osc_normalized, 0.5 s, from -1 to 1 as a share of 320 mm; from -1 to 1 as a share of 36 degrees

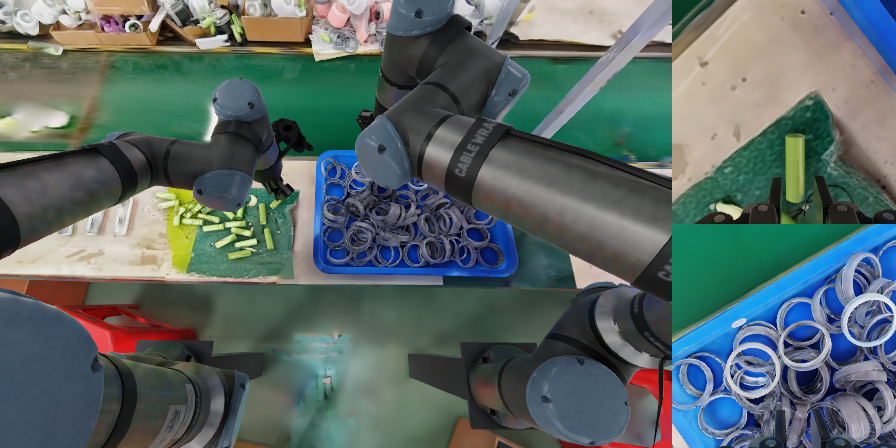R 454 -98 176, 0 0 -100, -50 -87 0, 19. L 417 151 58, 0 0 -100, -65 -76 0, 23. Camera 69 3 747, 36 0 -93, 1 -100 0

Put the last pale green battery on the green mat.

[0.000, 0.000, 0.000, 0.000, 0.000, 0.000, 0.56, 0.000, 0.000, 0.102, 0.000, 0.000, 0.000, -1.00]
